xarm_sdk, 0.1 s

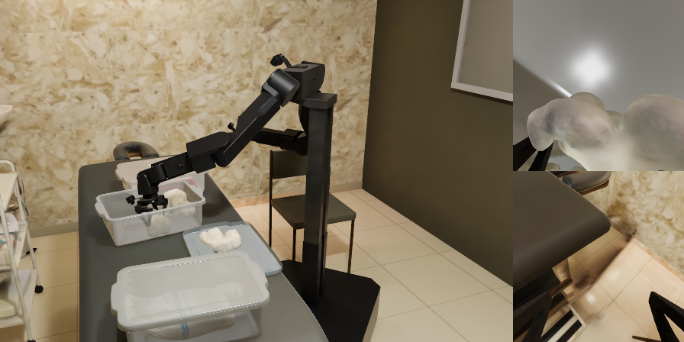R 612 -272 90, 85 -9 -51, -1 -99 16, 99. L 461 638 57, -21 15 -97, 9 -98 -17, 90. Base. Camera -556 1939 845, 38 -86 -34, -91 -41 0
right.set_servo_cartesian([611.8, -271.6, 89.8, 163.1, -57.6, 13.7])
right.set_gripper_position(842)
left.set_servo_cartesian([461.3, 637.8, 56.5, -169.8, 11.0, 7.2])
left.set_gripper_position(767)
base.move(0.0, 0.0, 0.0)

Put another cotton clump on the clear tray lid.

right.set_servo_cartesian([611.9, -271.6, 89.9, 163.0, -57.7, 13.8])
left.set_servo_cartesian([459.3, 636.5, 54.3, -169.8, 11.2, 6.8])
left.set_gripper_position(423)
